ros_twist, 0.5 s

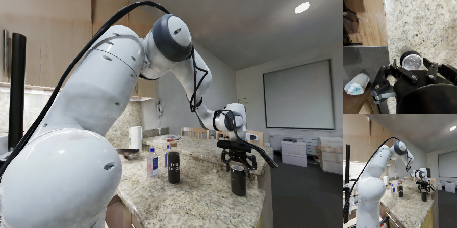R 612 -97 89, 0 0 -100, 0 100 0, 87. Camera -14 -266 387, 72 70 2, 70 -71 -4

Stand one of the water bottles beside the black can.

twist: {linear: {x: 0.001, y: 0.058, z: 0.132}, angular: {x: 0.00, y: 0.00, z: 0.00}}
gripper: {position: 0.088}
